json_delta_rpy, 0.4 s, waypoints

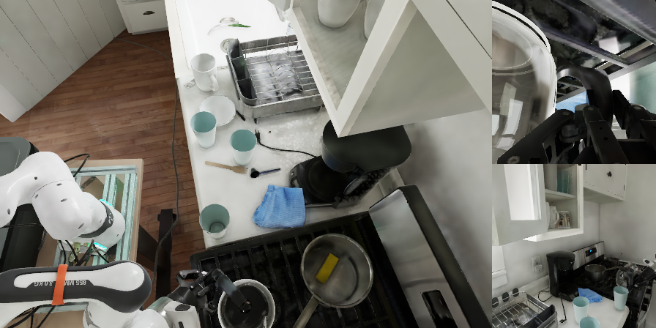R 388 -209 102, 53 52 -67, -70 71 0, 22. Camera 457 -324 1017, 4 45 -89, 100 -7 1

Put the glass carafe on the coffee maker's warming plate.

{"arm": {"position": {"x": 5.4, "y": 14.8, "z": 63.3}, "rotation": {"roll": -0.3, "pitch": -0.2, "yaw": 3.5}, "grip": 0.00}}
